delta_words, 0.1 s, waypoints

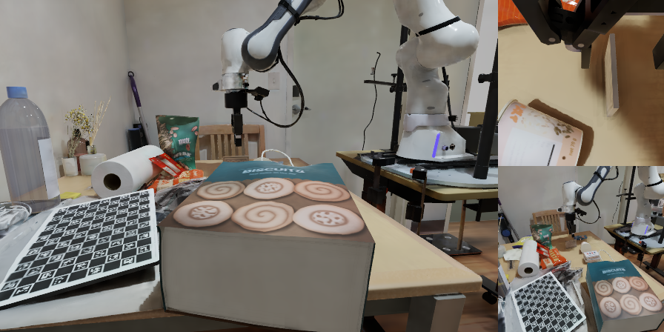R -39 119 911, 2 100 -1, -11 1 99, 60. Camera 230, 0 21 98, 100 1 0

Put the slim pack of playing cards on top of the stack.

R left 8 down 30 tipleft 1 close 22
